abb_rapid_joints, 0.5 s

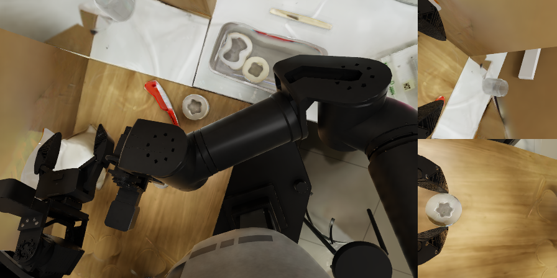R joints -53 -10 90 -106 13 37 76, 185 152 59, -35 24 -91, 57 82 0, 55. L joints 24 23 19 -158 62 73 32, 367 221 197, 79 -13 -60, -17 -99 -1, 92. Camera 281 -103 700, -6 15 -99, -35 -93 -12
T_ROB_R: MoveAbsJ [-52.7,-9.8,89.6,-105.9,13.1,36.8,75.9], vmax, fine, tool0;
T_ROB_R: g_MoveTo 54.8;
T_ROB_L: MoveAbsJ [24.4,23.5,18.9,-158.2,62.2,73.5,31.8], vmax, fine, tool0;
T_ROB_L: g_MoveTo 92.4;

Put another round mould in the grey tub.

T_ROB_R: MoveAbsJ [-53.6,-14.9,88.1,-109.6,12.2,35.5,76.9], vmax, fine, tool0;
T_ROB_R: g_MoveTo 13.6;
